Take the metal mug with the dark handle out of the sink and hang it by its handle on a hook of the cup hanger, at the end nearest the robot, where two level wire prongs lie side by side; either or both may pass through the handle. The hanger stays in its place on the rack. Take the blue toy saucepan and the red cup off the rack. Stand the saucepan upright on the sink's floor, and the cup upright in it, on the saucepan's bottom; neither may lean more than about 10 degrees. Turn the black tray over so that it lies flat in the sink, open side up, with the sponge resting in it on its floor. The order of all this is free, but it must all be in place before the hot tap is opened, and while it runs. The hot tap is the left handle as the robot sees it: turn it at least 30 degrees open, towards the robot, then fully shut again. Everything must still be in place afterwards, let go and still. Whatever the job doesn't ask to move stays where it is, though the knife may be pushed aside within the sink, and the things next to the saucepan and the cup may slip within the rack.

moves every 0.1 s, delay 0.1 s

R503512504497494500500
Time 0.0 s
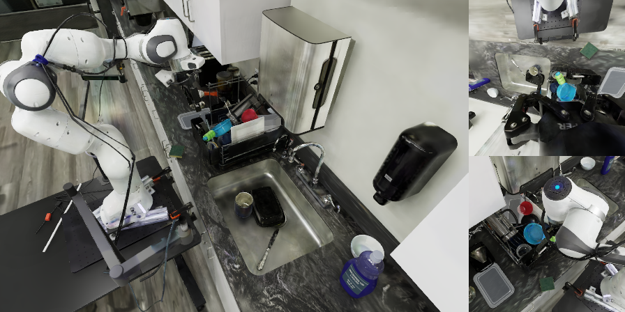C545 R457666482520597484455524586088e360592408

R505523509494488501500
R510542516490478501490
R515555521486472501490
R516560523485470502486
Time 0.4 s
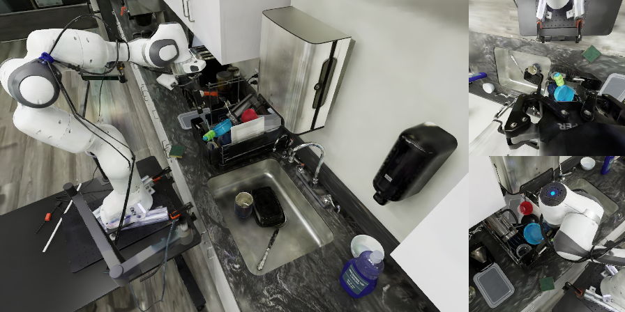C545 R459673484521596481444527578083e363590410

R515558523486471502495
R513547520488475502493
R511536517490479502500
R508520511494486501500
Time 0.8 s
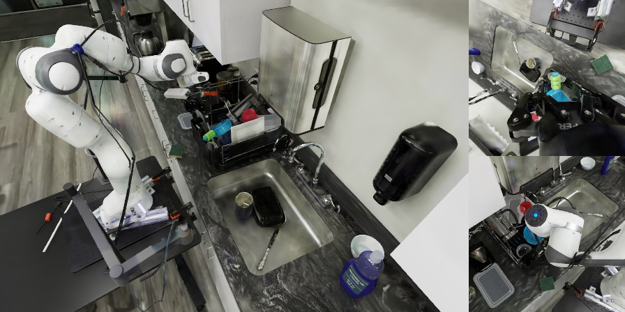C545 R462690489524594475425535556072e374587418

R506507507497492499500
R505498505499496498500
R504494504499497498500
R504493504499497498500
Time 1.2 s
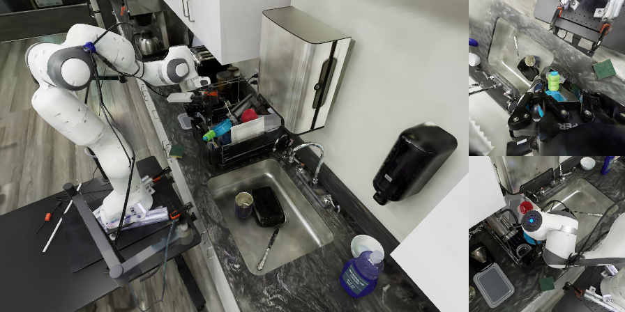C545 R463695491524593474421535550071e378586421

R504493503499497498500
R503494503
R502496502
R501498500
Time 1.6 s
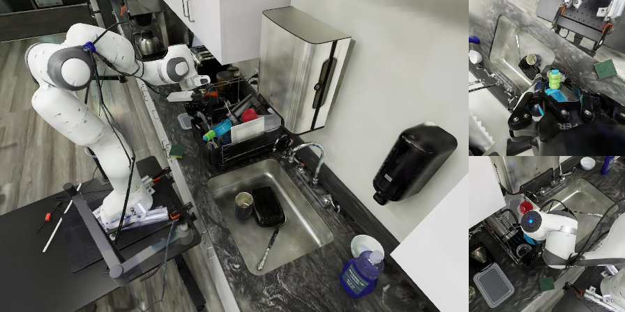C545 R464694492527593474420536548071e378586421

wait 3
R503511496
R506523493
R508533490
R510541489
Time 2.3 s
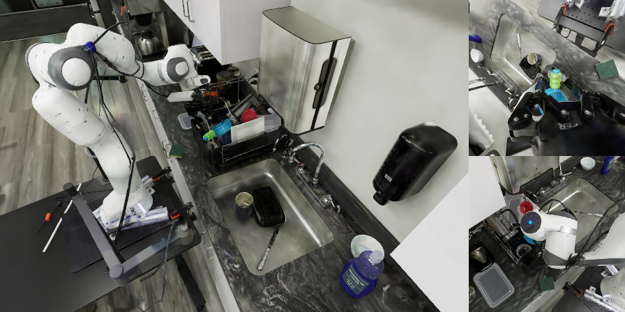C545 R464695491528592473419537546071e379586422

R511541489
R510537490501503501500
R509532491501504500500
R508529492502504500500
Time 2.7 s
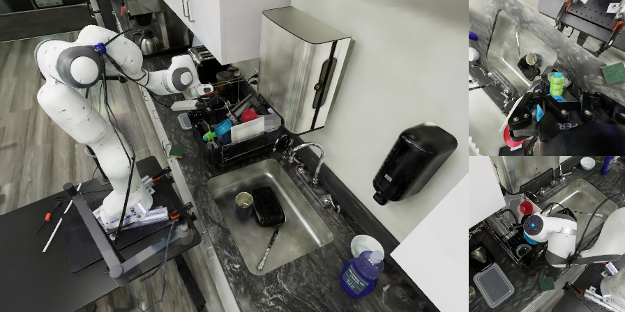C545 R467704489527592473418537544071e383585425

R506521494502504500500
R503515495502503500500
R502510496502503499460
R502507497502503499460
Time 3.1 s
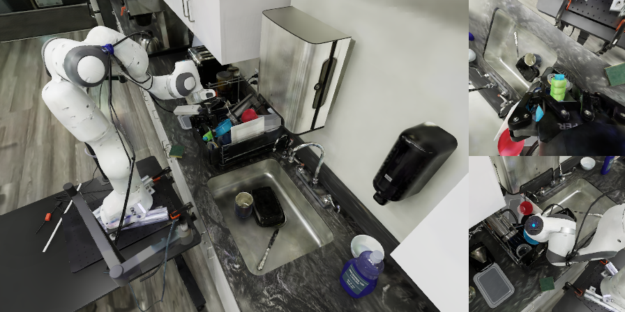C545 R468709488526593472418536545070e387585427

R502507497502503499460
R501507497502503499460
R501506497502503499464
R500505497501502499465
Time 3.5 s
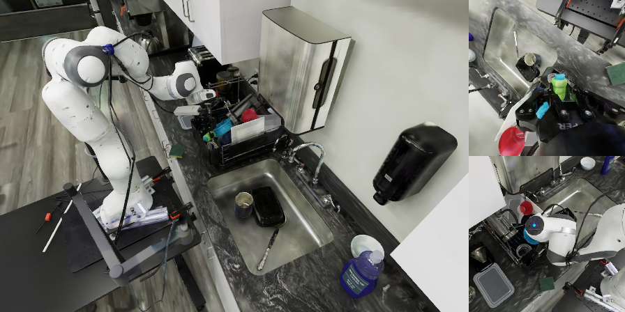C545 R469709488526593473419537546035e387585427

R500504498501501500465
R500503498500500500465
hold
hold
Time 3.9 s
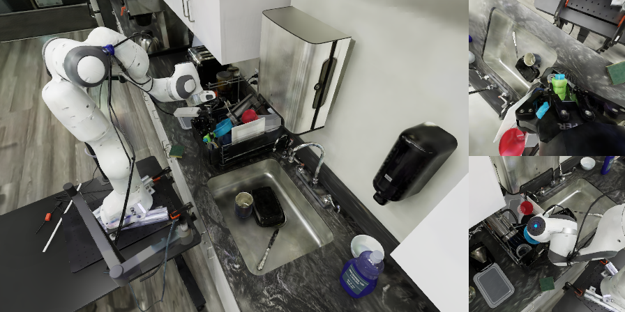C545 R469710487526593473420536547035e387585427

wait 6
R502489500
R504478500
R506465499500501500490
R508452498
R508436496502503500490
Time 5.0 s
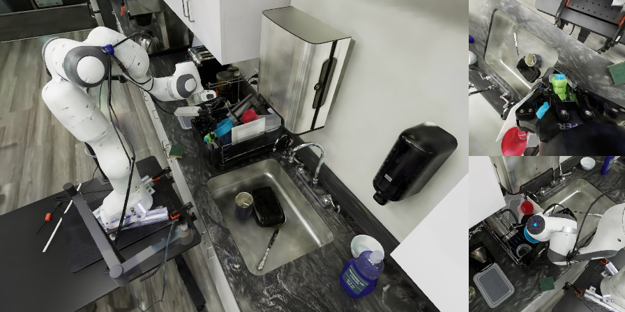C545 R470708486527592472421537548035e386585426

R505425494504505500490
R503421491506508499490
R502422488507510499490
R504437480511516498490
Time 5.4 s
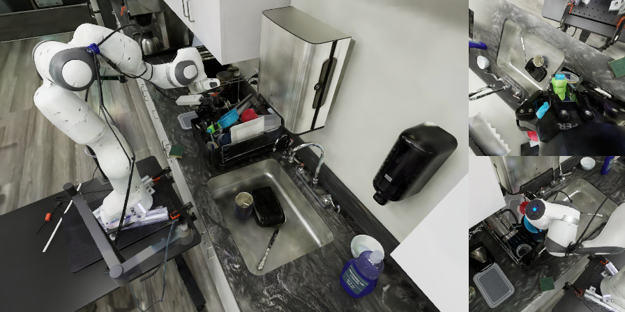C545 R475691483528592472425539554035e380586422

R508451472513521497490
R515472460517530496490
R519486451520538494490
R521498446523543493490
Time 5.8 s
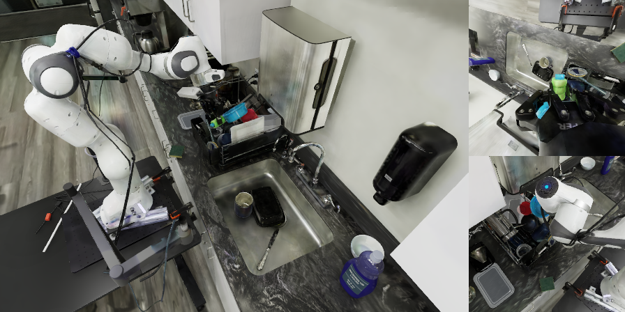C545 R481678474527593475442536573035e373587417

R522504444524545492490
R522510445524545491490
R522513446524545491490
R523524450522542493490
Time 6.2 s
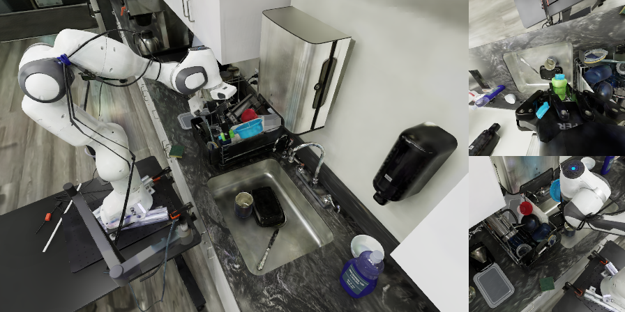C545 R492682454525595482484522596035e371587416

R524533453521540494490
R527545456520537496490
R531555459519535498490
R534561459518534499490
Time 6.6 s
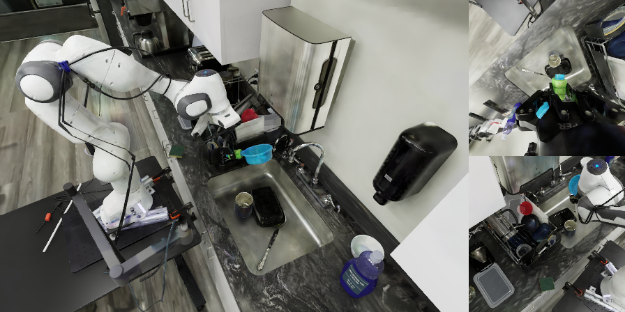C545 R499692437527596490525503597035e375587418

R537563459518535500490
R539563458517534500490
R541561458517534499490
R541553461515531499490
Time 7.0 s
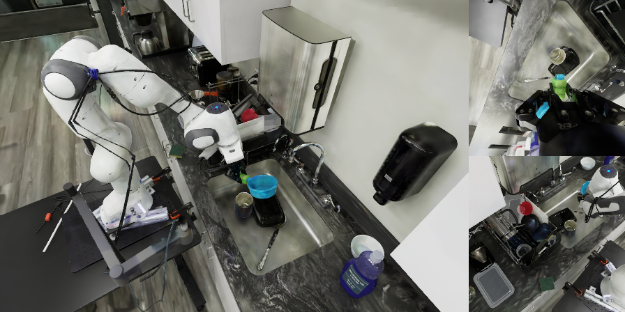C545 R507712422525597497556488582035e394586419

R541546465513528499490
R538540470510523499490
R536537474509520499490
R532540477509518499490
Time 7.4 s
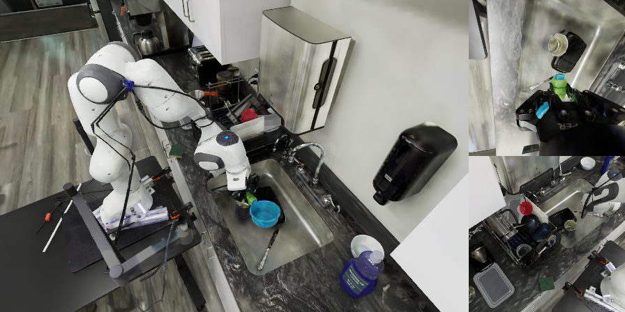C545 R515728411525597502578479559035e415590419

R530544480509517499490
R527557485509517499490
R524569488509517499490
R522579492509517499490
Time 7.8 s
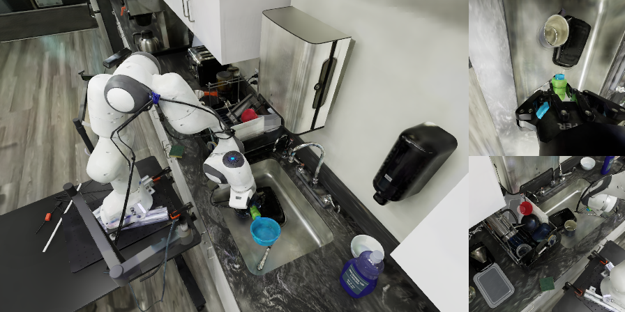C545 R520743403525597504588475542035e431597417

R521585494509516499490
R521578496509515499490
R521569497508513498490
R520551499506509498490
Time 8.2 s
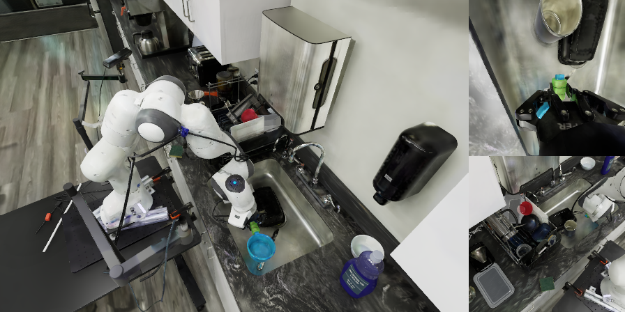C545 R521768400524597507593475525035e448613406

R518536501505506497490
R516525504503503497490
R514518505502501497490
R513509505502501497490
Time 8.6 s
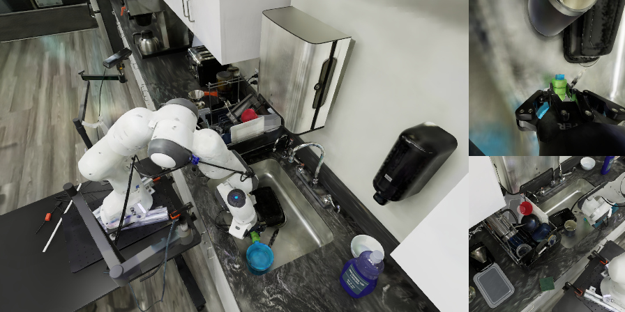C545 R523782399525596509595474518035e455625397

R511502505
R510498504501500498521
R508497504501500498522
R508497504501499499522
